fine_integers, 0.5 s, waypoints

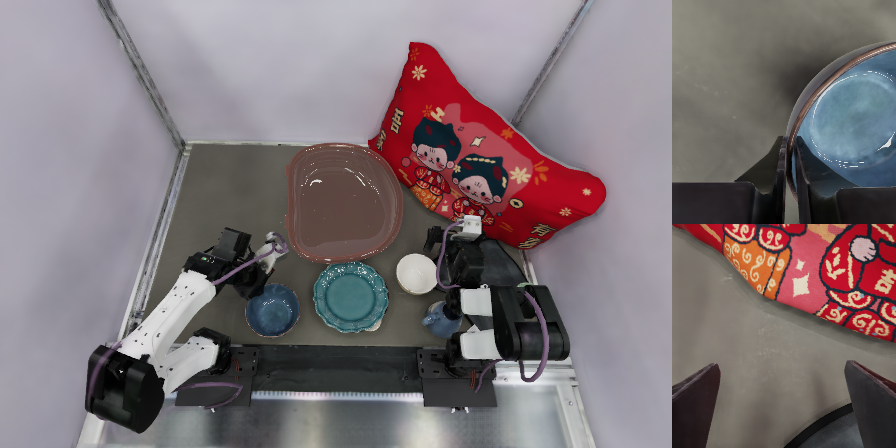R 348 -312 91, 98 -6 -20, -6 -100 -4, 88. L 169 208 85, 22 -41 -89, -75 -66 11, 5. Camera -141 22 977, 50 -1 -87, 1 -100 2
34792,-31241,9126,24173,-1156,19846,8780,16919,20834,8489,25623,-11193,5460,527

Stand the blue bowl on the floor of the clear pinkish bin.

34796,-31240,9134,24170,-1155,19849,8780,16903,20393,10383,25369,-11176,5632,0
